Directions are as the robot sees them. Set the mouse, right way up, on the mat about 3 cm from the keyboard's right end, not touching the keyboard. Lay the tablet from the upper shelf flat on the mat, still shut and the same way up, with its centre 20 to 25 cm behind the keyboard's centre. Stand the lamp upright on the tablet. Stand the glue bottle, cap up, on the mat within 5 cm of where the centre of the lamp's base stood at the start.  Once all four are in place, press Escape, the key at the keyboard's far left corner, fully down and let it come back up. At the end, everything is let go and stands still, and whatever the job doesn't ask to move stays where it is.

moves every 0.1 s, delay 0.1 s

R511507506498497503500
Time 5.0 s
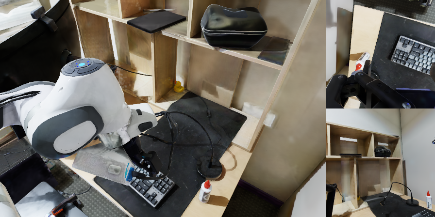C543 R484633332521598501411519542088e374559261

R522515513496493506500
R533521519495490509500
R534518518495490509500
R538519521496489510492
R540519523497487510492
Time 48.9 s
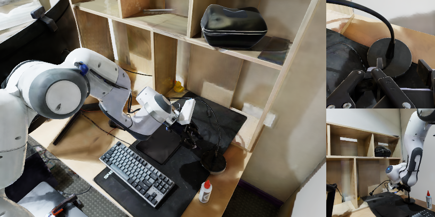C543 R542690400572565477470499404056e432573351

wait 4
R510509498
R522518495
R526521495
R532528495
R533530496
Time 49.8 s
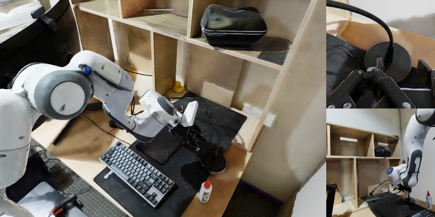C543 R546692398573564475469498405056e434576352

R532530497
R524523500
R521519501
R518516502
R517515501502498501500
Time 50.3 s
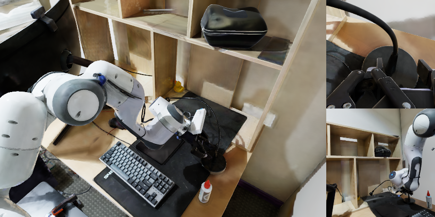C543 R554700396573564475469498405056e440583355

R516514501
R514513500502498501500
R513512501503498501500
R512511501503498501500
R511511501503499501500
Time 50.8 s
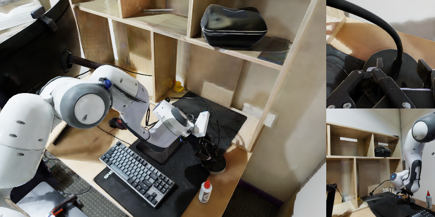C543 R558703395573563475469498405056e442587356

R511511500503499501500
R508509501503499501500
R506508502503499501500
R504506503503499502500
R504505503503499502500
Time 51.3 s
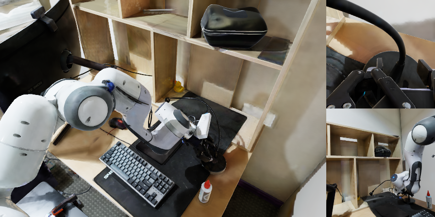C543 R561705395574563475469498405056e444589356

R503505502503499502500
R503505502503499502500
R502505501
R501504501
R500502502
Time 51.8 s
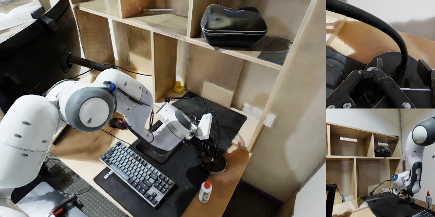C543 R562706395573564477470499405056e445589356

R499501502
R499500502
hold
hold
hold
